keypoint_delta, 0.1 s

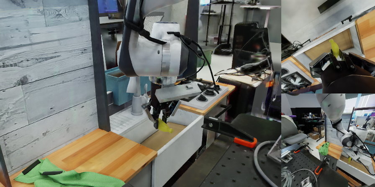R 68 411 726, -1 100 9, -91 3 -41, 25. Camera 434, 0 38 93, 100 0 0

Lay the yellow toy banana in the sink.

R495547521471501490516498511
